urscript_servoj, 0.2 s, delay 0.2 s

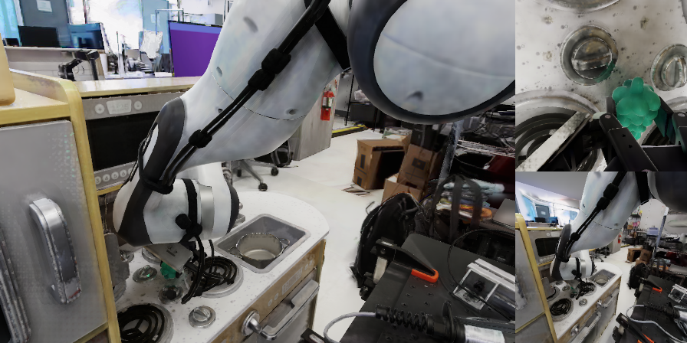R joints 29 76 -23 -78 56 164 48, 741 77 29, 34 0 -94, 90 28 32, 41. Camera 231 396 492, 60 -71 -36, -75 -66 4
servoj([0.4992, 1.3279, -0.4050, -1.3618, 0.9706, 2.8640, 0.8371])
rq_move(137)

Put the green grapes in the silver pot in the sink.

servoj([0.4516, 1.0901, -0.3672, -1.6172, 0.9661, 2.8594, 0.5632])
rq_move(254)
